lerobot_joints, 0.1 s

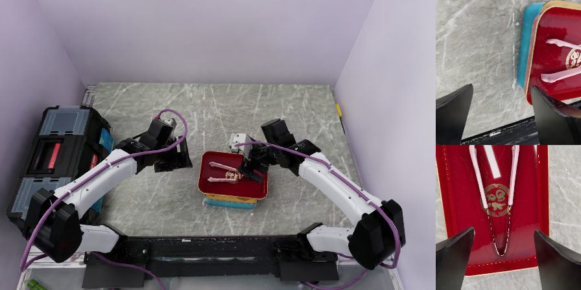R joints 29 72 55 -38 -26 -43, 241 -108 164, 23 64 -73, 97 -20 13, 70. L joints -31 77 55 -35 4 -36, 255 110 140, 43 -36 -83, -3 -92 38, 70. Camera -172 13 979, 52 -3 -86, -1 -100 3
{"right_j1.pos": 29.2, "right_j2.pos": 72.3, "right_j3.pos": 55.4, "right_j4.pos": -38.1, "right_j5.pos": -26.3, "right_j6.pos": -43.0, "right_grip.pos": 78, "left_j1.pos": -31.1, "left_j2.pos": 76.7, "left_j3.pos": 55.0, "left_j4.pos": -34.8, "left_j5.pos": 4.4, "left_j6.pos": -36.1, "left_grip.pos": 78}

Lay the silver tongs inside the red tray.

{"right_j1.pos": 24.0, "right_j2.pos": 66.5, "right_j3.pos": 53.9, "right_j4.pos": -42.8, "right_j5.pos": -25.5, "right_j6.pos": -43.1, "right_grip.pos": 79, "left_j1.pos": -31.1, "left_j2.pos": 76.7, "left_j3.pos": 55.0, "left_j4.pos": -34.8, "left_j5.pos": 4.4, "left_j6.pos": -36.1, "left_grip.pos": 79}
